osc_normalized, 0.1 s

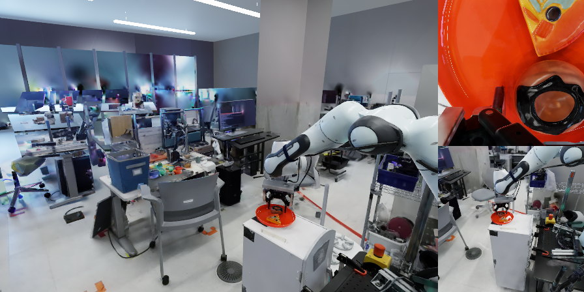R 658 -67 22, 0 0 -100, 86 51 0, 73. Camera -1 772 626, 77 -57 -27, -60 -80 0

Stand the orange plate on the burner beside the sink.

[-0.004, -0.002, 0.073, 0.001, 0.000, -0.004, -0.67]
